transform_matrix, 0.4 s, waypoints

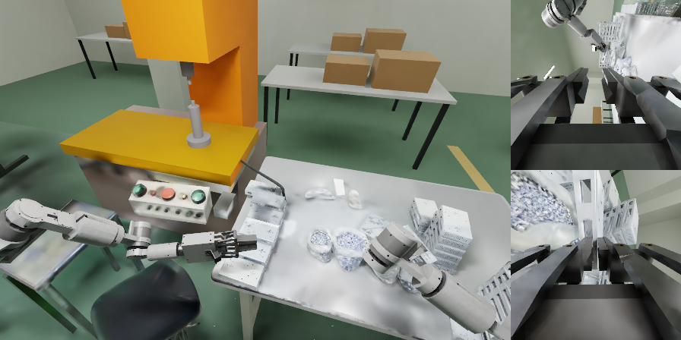R 563 -513 143, 44 -71 -55, 2 -61 79, 7. L 560 12 195, 11 -99 2, -1 -3 -100, 20. Base. Camera 101 0 828, 79 0 -61, 0 -100 0
right matrix: 0.897 0.024 0.441 0.563 0.363 -0.608 -0.706 -0.513 0.251 0.794 -0.554 0.143; gripper: 0.007
left matrix: -0.994 -0.013 0.107 0.560 -0.107 -0.025 -0.994 0.012 0.015 -1.000 0.024 0.195; gripper: 0.020
base: 0.000 0.000 0.000

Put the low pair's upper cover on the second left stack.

right matrix: 0.548 0.246 0.800 0.625 0.737 -0.594 -0.322 -0.459 0.396 0.766 -0.506 0.152; gripper: 0.000
left matrix: -0.996 0.001 0.089 0.563 -0.089 -0.013 -0.996 0.010 0.000 -1.000 0.013 0.198; gripper: 0.022
base: 0.000 0.000 -0.001
